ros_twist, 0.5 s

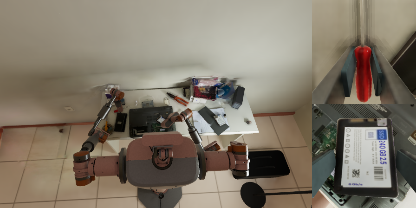R 407 -52 73, 33 33 -89, 70 -71 -1, 73. L 565 324 12, 0 -1 -100, -92 -39 1, 17. Camera -156 27 1384, 48 -1 -87, -4 -100 -1

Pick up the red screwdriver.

right_twist: {linear: {x: -0.084, y: 0.264, z: 0.013}, angular: {x: 0.15, y: -0.03, z: 1.15}}
right_gripper: {position: 0.062}
left_twist: {linear: {x: 0.000, y: -0.001, z: 0.000}, angular: {x: 0.00, y: 0.00, z: 0.00}}
left_gripper: {position: 0.000}
